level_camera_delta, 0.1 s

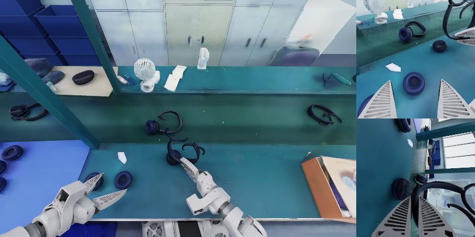R 27 655 226, -55 31 78, -12 -95 29, 15. L -266 629 125, 34 72 60, 87 0 -49, 114. Base. Camera 744, 0 81 59, 100 0 0

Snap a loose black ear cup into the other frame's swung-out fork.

R500500500500500500485 L497503497499499500502 B500500500
